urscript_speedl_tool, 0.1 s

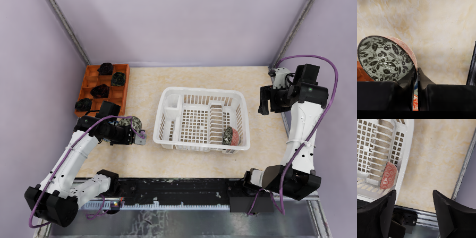R 337 670 418, -14 82 56, 98 5 19, 66. L -249 784 340, 36 91 19, -12 25 -96, 4. Camera 947, -2 87 48, 100 3 0

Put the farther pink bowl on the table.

speedl(in_tool([0.000, 0.000, 0.000, 0.00, 0.00, 0.00]), a=5) # right
rq_move(58) # right
speedl(in_tool([-0.005, 0.017, 0.055, -0.08, -0.02, 0.19]), a=5) # left
rq_move(255) # left
